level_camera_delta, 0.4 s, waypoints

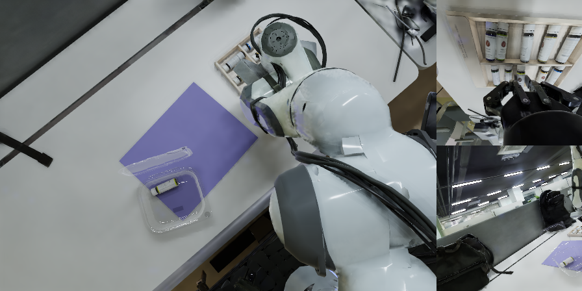R 178 956 344, 18 97 17, -66 -1 75, 22. Camera 1001, 0 99 12, 100 0 0

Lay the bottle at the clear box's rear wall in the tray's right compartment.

R504519509487500513482
